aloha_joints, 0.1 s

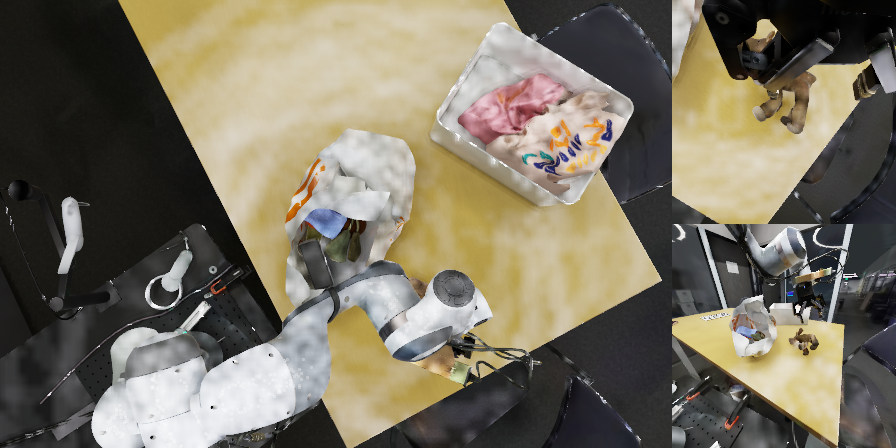R joints -10 10 -8 -112 -27 118 -36, 529 -262 195, -16 -38 -91, 55 -80 24, 83. Camera 447 13 1370, 4 6 -100, 83 -55 0
[-0.175, 0.181, -0.133, -1.957, -0.471, 2.065, -0.632, 1.00]

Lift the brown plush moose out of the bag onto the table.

[-0.184, 0.192, -0.126, -1.942, -0.466, 2.061, -0.640, 1.00]
